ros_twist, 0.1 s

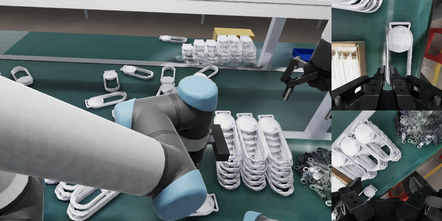R 330 -284 302, -2 2 -100, -67 -75 0, 85. L 263 -18 93, 0 0 -100, -100 -10 0, 9. Camera -92 39 632, 76 0 -65, 3 -100 3

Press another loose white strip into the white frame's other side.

right_twist: {linear: {x: 0.000, y: 0.000, z: 0.000}, angular: {x: 0.00, y: 0.00, z: 0.00}}
right_gripper: {position: 0.085}
left_twist: {linear: {x: 0.132, y: 0.062, z: -0.003}, angular: {x: 0.00, y: 0.00, z: 0.00}}
left_gripper: {position: 0.009}
